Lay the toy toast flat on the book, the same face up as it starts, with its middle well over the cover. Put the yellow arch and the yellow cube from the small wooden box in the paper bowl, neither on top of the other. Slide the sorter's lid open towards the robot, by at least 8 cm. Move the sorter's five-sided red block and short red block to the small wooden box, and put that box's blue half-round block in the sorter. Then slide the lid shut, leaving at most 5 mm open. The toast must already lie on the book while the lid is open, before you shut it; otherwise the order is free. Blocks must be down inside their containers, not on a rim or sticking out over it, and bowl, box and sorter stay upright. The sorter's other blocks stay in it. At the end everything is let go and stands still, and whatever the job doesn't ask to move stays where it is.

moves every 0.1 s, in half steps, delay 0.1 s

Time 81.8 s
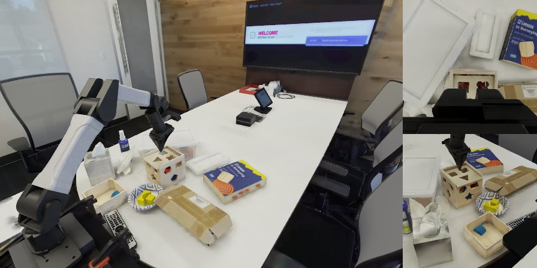C527 R454620442523595522570499429000

R502496501
R497496501
R497496503
R497496503
R497496503
R497496503
R497496501
R499496502
R499496502
R499496502
R504500499497500501500
R509504499493498502500
R525512514
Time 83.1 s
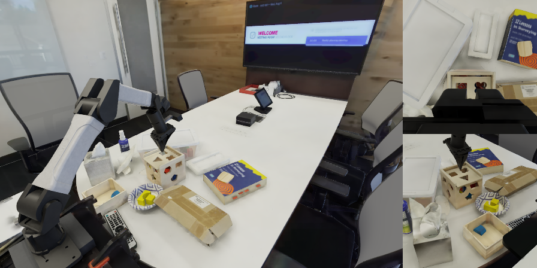C527 R455620442523595521569499428000

R542528528496498501500
R541552523496498501500
R534566506493500502500
R517568493491498503500
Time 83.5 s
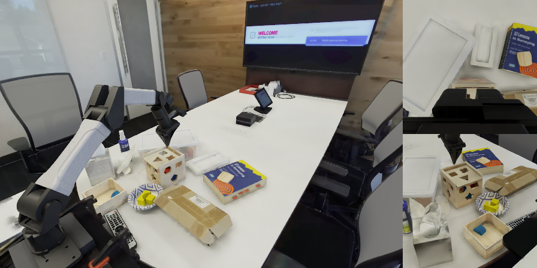C527 R461619450526593526569501427000

R507560492492498504500
R502548494495496503500
R503542497
R501538498500496500500
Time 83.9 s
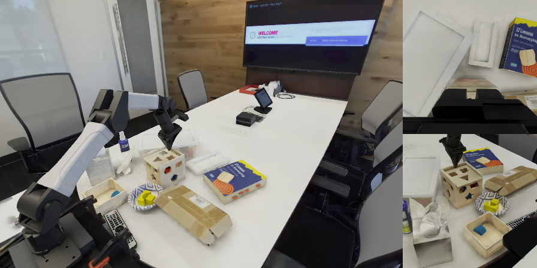C527 R462623449525594524568500427000

R497538495500498500500
R484532483500498500500
R474512482505498497500
R455508463
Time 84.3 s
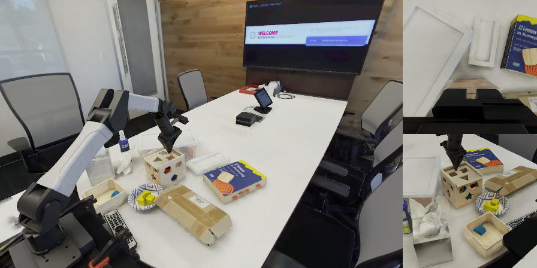C527 R461627448526593525568501427000

R444510445
R436510436496500501500
R437510434
R437510432496502501500
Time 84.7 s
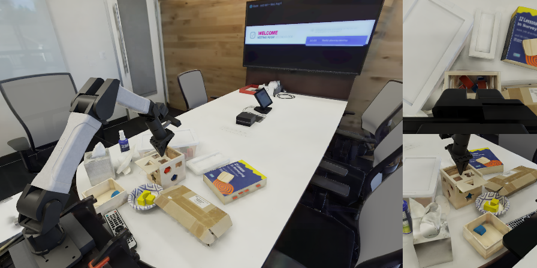C527 R453627440525593527569502428000

R435510427493502502500
R445510435491500501500
R457512445491500501500
R475512461491500501500
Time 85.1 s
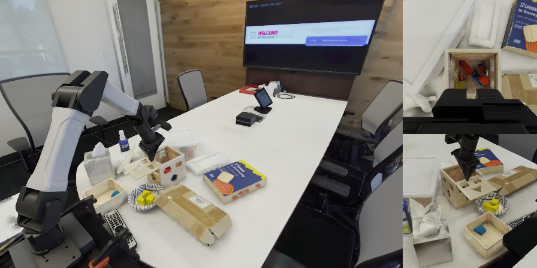C527 R443627431524594525569502428000

R486512471491502501500
R493500477491502501500
R493492475491500501500
R500470481491500501534
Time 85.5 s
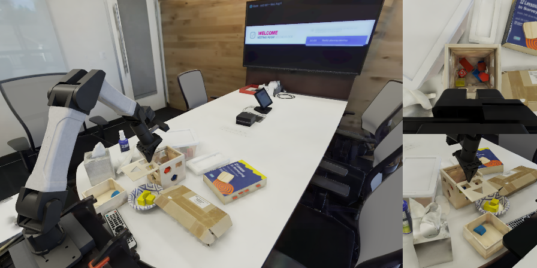C527 R442627429524594525569501428000

R507450490491500501534
R517442505496500501528
R523440522501500498506
R515460511
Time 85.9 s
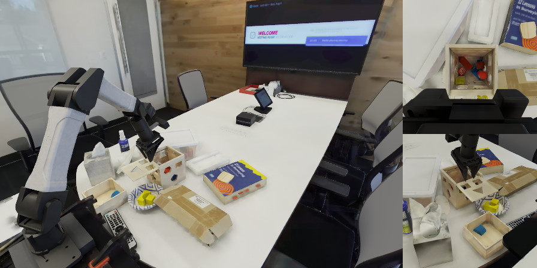C527 R442622430524595522569500428036

R511482493
R505498483494498500500
R505500483494498500500
R506498487
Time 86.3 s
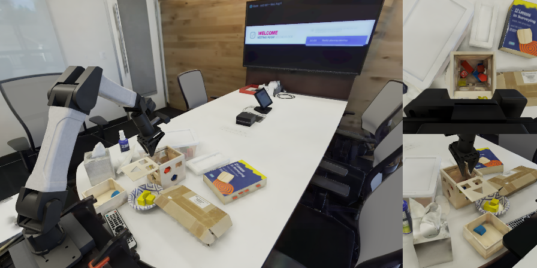C527 R443618432524594523569501427035

R506498487
R505498489
R504498493
R501498496
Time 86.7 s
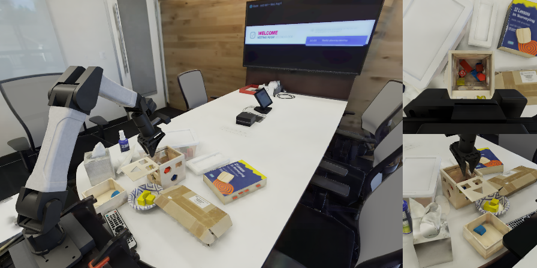C527 R443619431524595522569500428035

hold
hold
hold
R497500497496480505508
R492502493491460510508
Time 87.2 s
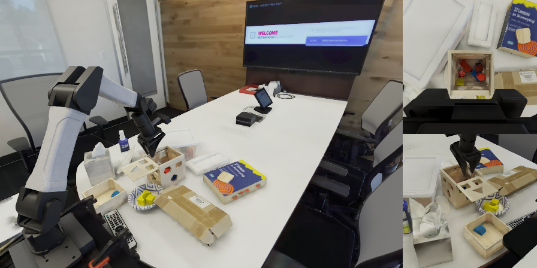C527 R444619430524595522570499429036

R499504491485430514500
R508506496482408517500
R516512501481396519500
R517530493474388521500
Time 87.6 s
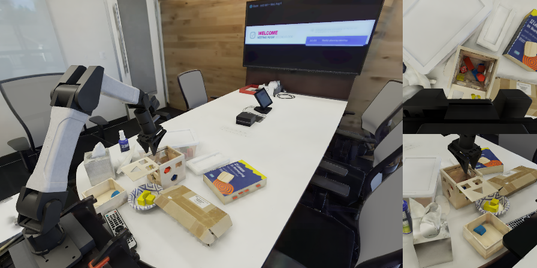C527 R445615430513596523588499453042

R511540478468384521500
R509540471466382523500
R513532471468382521500
R519524472470382522500
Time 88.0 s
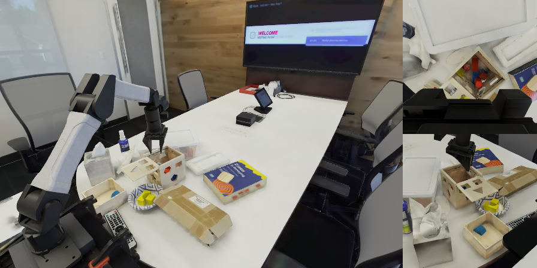C527 R450616431497599515600503505042

R533520481475388513500
R544516487481392507500
R534530492488418505500
R525544500493442502500
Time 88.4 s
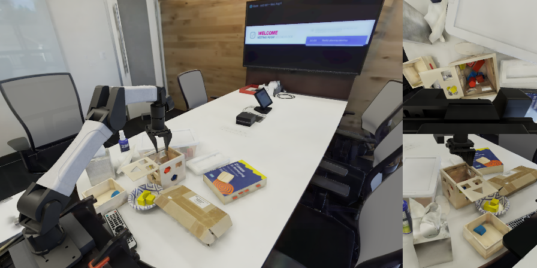C527 R456614433489599505584506554042

R513548498493466502500
R506548500493482502500
R502544501495492503500
R500540500495496503500
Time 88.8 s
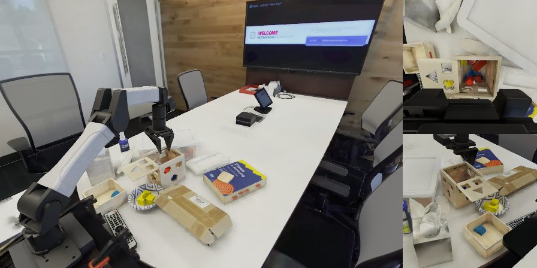C527 R458615433489599502573507568042

R500536500
R500536500
R500534500
R501522503
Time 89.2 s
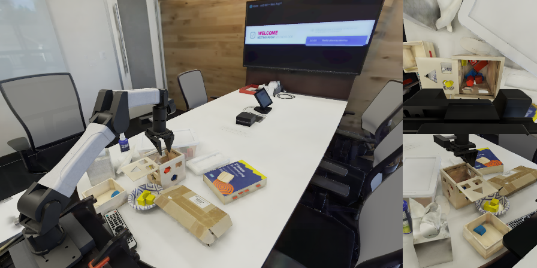C527 R458617432488599500572508569042

R502506507
R503494509
R502492507
R501496503
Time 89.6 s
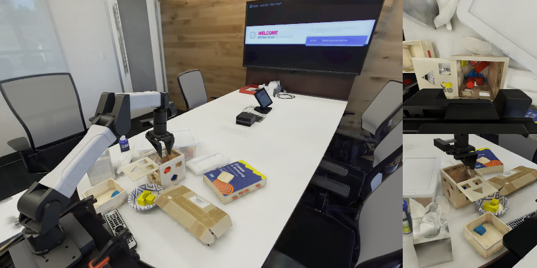C527 R458621432487599499571510569042

R500496500
R500496500
hold
R499496497
R499496497
R499496497
R499496497
R498496499
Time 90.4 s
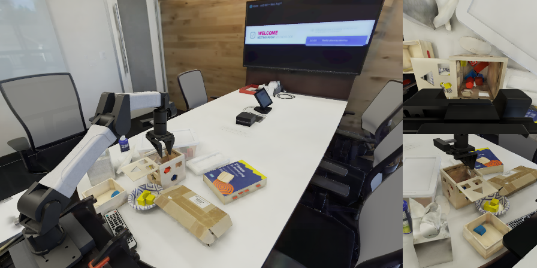C527 R458621432488599499571510569042

R500494500
R501492503
R501492503
R501500504
R502508507
R503524505
R503540505499500502500
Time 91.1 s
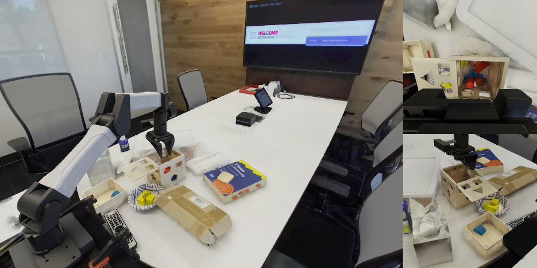C527 R458621432487599499571510569042

R500554500494502505500
R499560497492502506500
R496574499490500505500
R494584494490500505500
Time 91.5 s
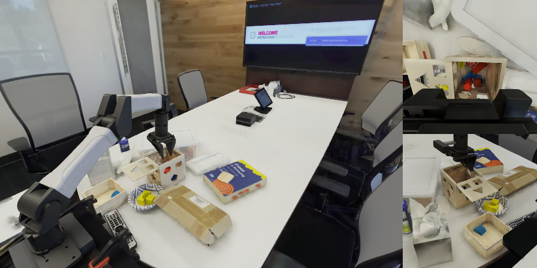C527 R459624434488599500572508569042

R490576484487500507500
R487564481487500507500
R489552482487500507500
R489548482490500505500
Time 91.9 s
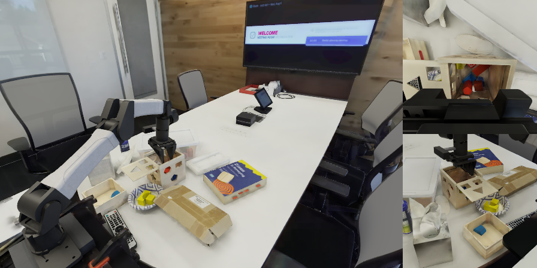C527 R459629433487599498572511569042

R490546484490500505500
R490540486490500505500
R492532491492500504500
R492532491492500504500
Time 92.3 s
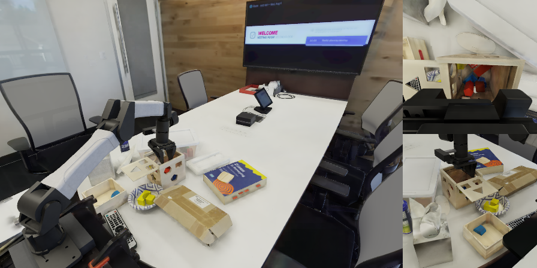C527 R459632433486599497572512569042

R491530489492500504500
R494520492
R496506499
R497498501
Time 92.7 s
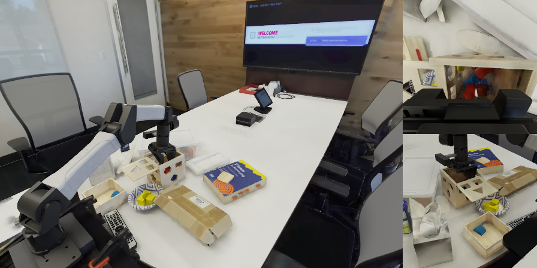C527 R458636431485599494571515568042

R499496502
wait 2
R498502499
R497506497
R495506494
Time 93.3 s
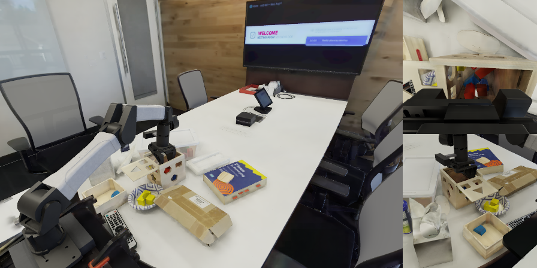C527 R458636431485599493571516568042

R494504494
R499494502
R499496502
R501500504
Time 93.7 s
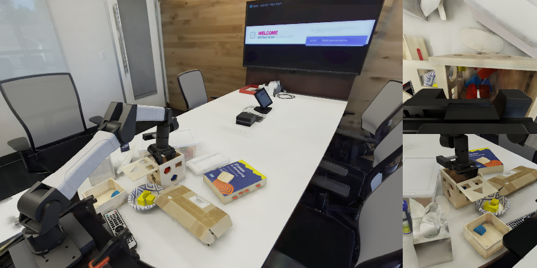C527 R457638430484598492571517568042

R501504504
R501508504
R501514504
R501520504
R501524504
R499526502
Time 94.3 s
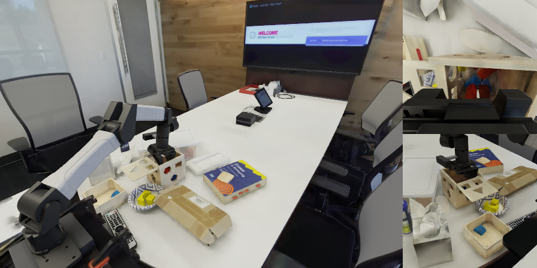C527 R458638430484599493571516568042

R499526497
R497522495
R499516497
R499514497
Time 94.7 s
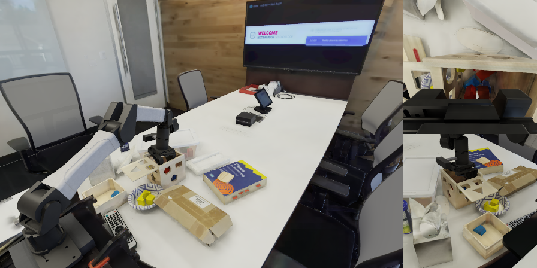C527 R458639430484599494571516568042

R499514497
R499514497
R499510497
R499508497
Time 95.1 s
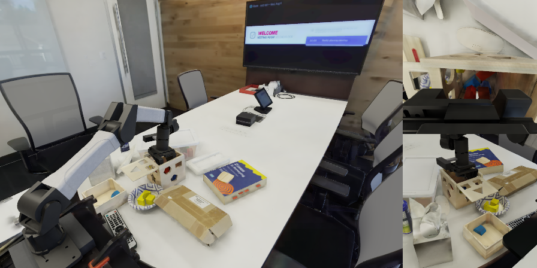C527 R458640430485599494571516568042

R499506497
R499504497
hold
hold
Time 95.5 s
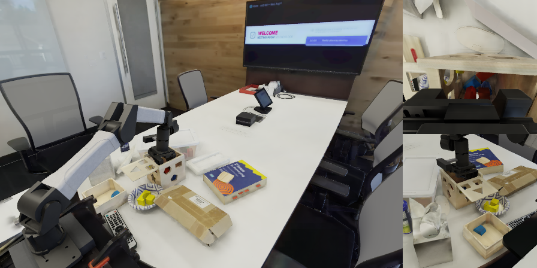C527 R458641430485599494571516568042

hold
hold
R501498498500500500470
R501498498500500500470
R500498500500500500482
